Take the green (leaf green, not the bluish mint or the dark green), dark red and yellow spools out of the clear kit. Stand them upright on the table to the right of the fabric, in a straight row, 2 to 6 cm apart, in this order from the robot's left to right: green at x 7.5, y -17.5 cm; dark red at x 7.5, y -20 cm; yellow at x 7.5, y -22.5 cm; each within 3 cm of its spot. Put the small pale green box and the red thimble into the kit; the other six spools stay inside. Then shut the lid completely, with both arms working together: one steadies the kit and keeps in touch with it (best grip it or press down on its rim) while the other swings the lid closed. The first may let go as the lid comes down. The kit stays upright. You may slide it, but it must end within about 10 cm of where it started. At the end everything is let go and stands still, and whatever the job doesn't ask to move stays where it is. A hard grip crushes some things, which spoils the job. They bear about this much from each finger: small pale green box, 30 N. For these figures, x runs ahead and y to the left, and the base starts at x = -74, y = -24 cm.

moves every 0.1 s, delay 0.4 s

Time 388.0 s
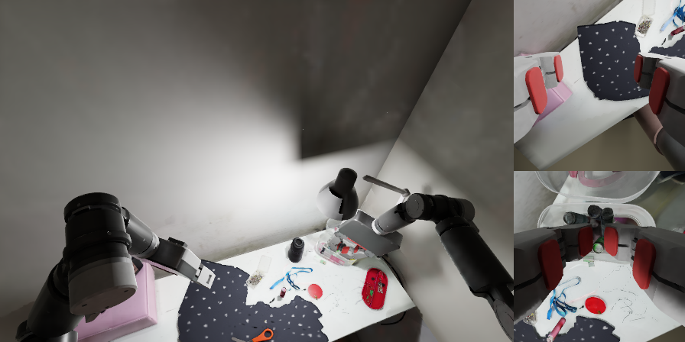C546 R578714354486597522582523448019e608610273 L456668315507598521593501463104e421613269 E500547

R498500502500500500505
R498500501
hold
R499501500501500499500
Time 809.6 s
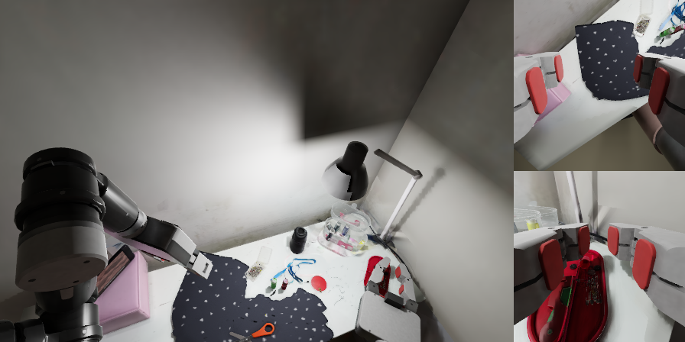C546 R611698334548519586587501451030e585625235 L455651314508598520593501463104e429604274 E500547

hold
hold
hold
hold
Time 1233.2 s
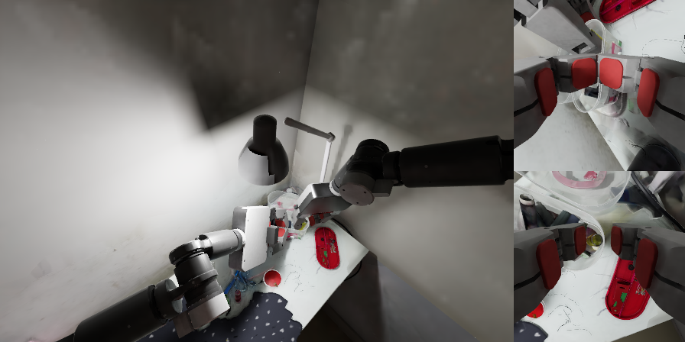C547 R540683359486597521598511517035e589552299 L523674350552567553489567426000e426618256 E500547

hold
hold
hold
hold
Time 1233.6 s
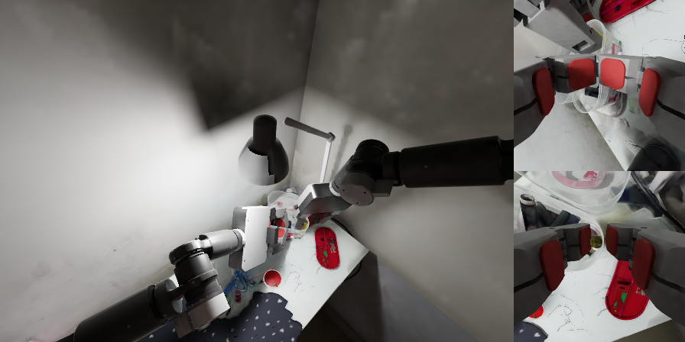C547 R540683359486597521598511517025e589552299 L523674350552567553489567426000e426618256 E500547

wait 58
R500500500500500500491
R500500500500500500491
hold
hold
hold
hold
hold
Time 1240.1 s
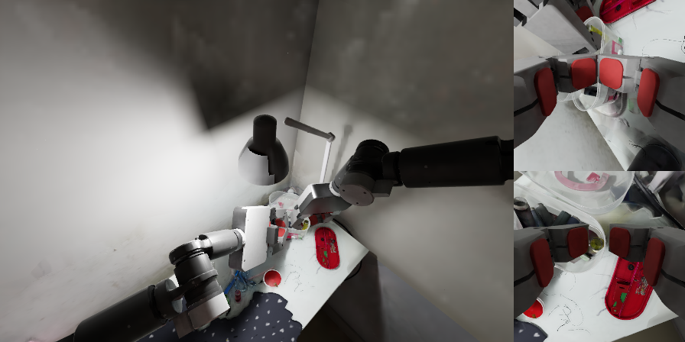C547 R541683359486597521598511517014e589552299 L523674350552567553489567426000e426618256 E500547

hold
hold
hold
hold
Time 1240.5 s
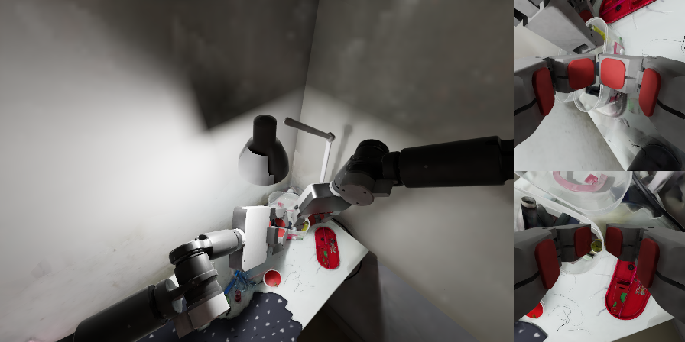C547 R541683359486597521598511517016e589552299 L523674350552567553489567426000e426618256 E500547

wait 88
L500502500
L500503500
L500502500
L500502500
L499502500
L499502499
L500503499
L500503500
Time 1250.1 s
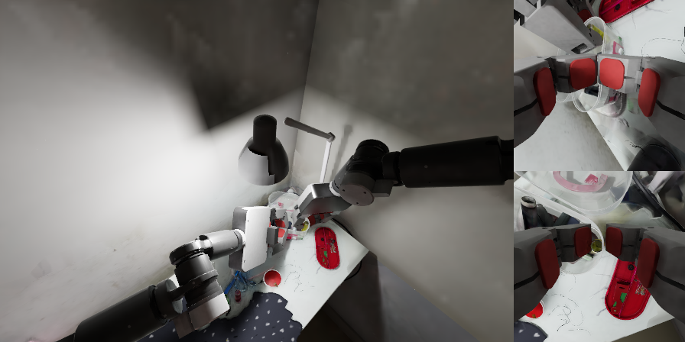C547 R541683359486597521598511517016e589552299 L523674350552567553489567426000e426618256 E500547

hold
hold
L500502500
L500503500
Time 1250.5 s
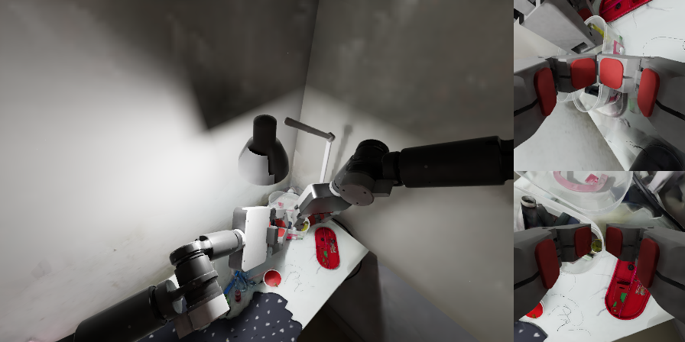C547 R541683360486597521598511517016e589552299 L523675351552567553488567427000e426618256 E500547

L500503500
L500503500
hold
hold
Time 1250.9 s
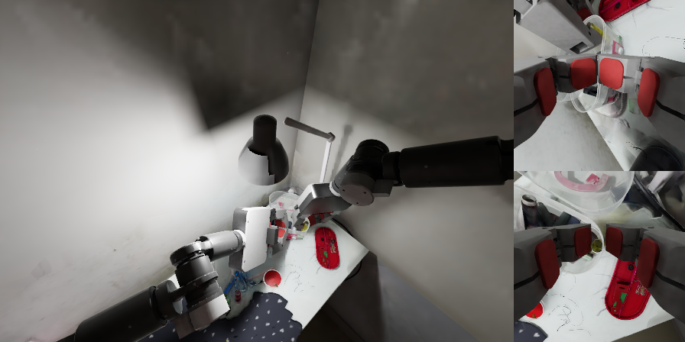C547 R541683360486597521598511517016e589552299 L523675351552567553488567427000e426618256 E500547

hold
hold
hold
hold
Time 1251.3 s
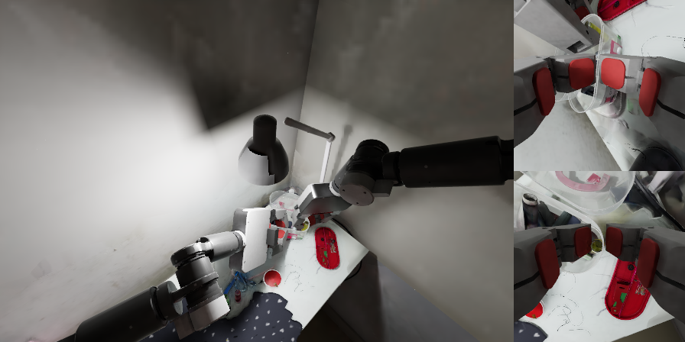C547 R541683360486597521598511517016e589552299 L523676351552567553488567427000e426618256 E500547

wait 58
R500498500
R500497500
R500498500
R500498500
R500497500
hold
hold
hold
hold
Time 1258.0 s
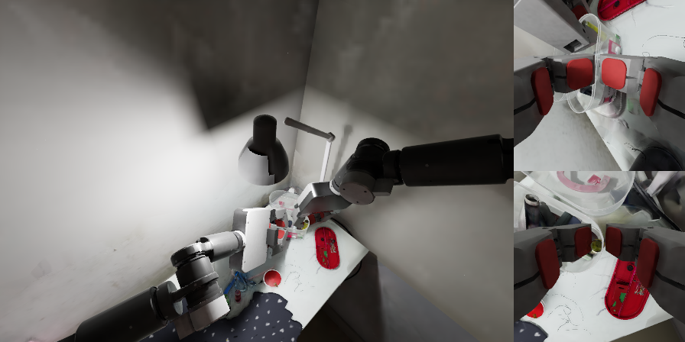C547 R540682360486597521598510517016e589551299 L523676351552567553488567427000e426618256 E500547

hold
hold
hold
hold
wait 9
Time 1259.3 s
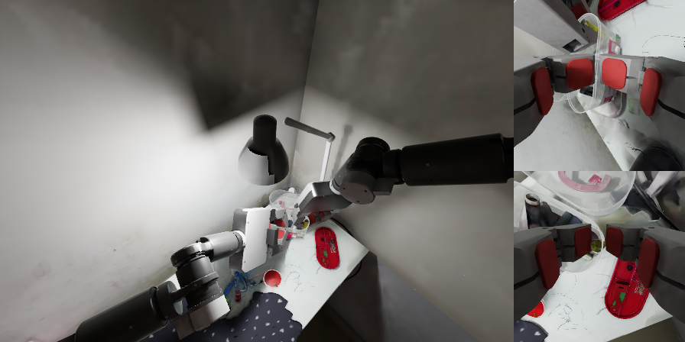C547 R540682360486597521598510517016e589551299 L523676351552567553488567427000e426618256 E500547

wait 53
L500501500
L500502500
L500503500
L500503500
L500503500
L499502500
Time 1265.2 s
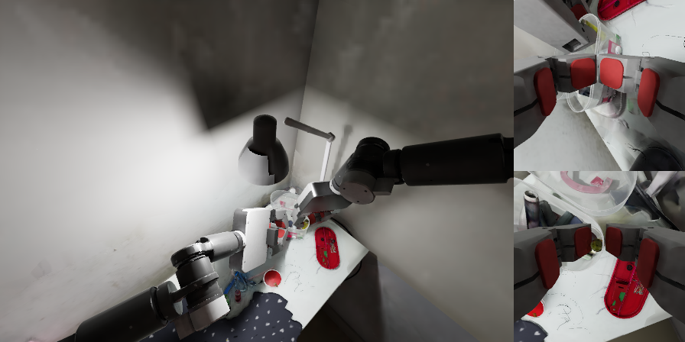C547 R541682360486597521598510517016e589551299 L523676351552567553488567427000e425618256 E500547

hold
hold
hold
hold
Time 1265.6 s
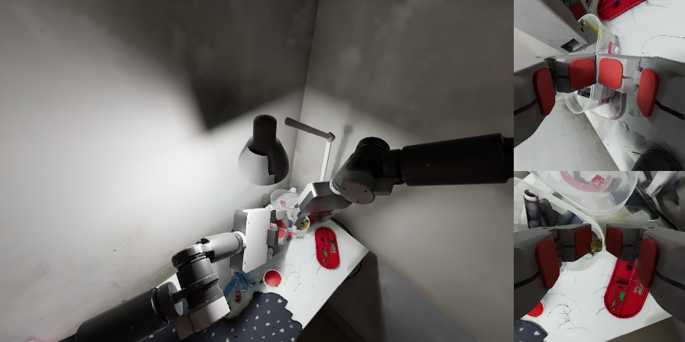C547 R541682360486597521598510517016e589551299 L523677351552566553489568427000e425618256 E500547

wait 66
R500499500
R500498500
R500498500
R500498500
R499498500
R500498501
